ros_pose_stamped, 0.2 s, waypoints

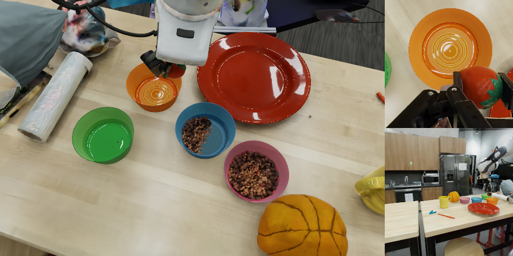R 426 -206 111, -21 -18 -96, -65 76 0, 43. Camera 779 -169 540, -45 0 -89, 0 100 0
pose: {position: {x: 0.4264, y: -0.2060, z: 0.1112}, orientation: {x: 0.344, y: -0.928, z: 0.047, w: 0.133}}
gripper: {position: 0.0434}

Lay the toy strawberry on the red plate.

pose: {position: {x: 0.3967, y: -0.1041, z: 0.1035}, orientation: {x: 0.269, y: -0.953, z: 0.037, w: 0.134}}
gripper: {position: 0.0034}
